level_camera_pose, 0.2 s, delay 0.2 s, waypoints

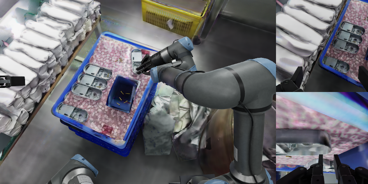R 11 935 571, -76 64 -10, 13 -1 -99, 19. L -406 541 289, -3 87 48, 100 1 5, 88. Camera 979, 1 91 42, 100 -1 0
R503734393424564490513499401019 L399635322497587548600501505088

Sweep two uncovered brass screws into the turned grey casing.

R491728403446584500488493401019
